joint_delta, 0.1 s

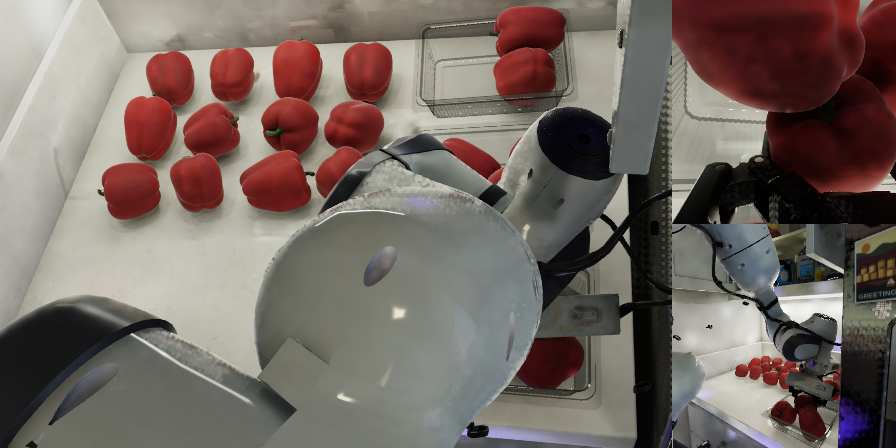R joints 47 -13 -82 -148 7 148 -44, 406 -208 61, 19 22 -96, -7 97 21, 74. Camera -34 -200 848, 57 18 -80, 1 -98 -21

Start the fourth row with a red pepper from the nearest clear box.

R485492513492499506500460
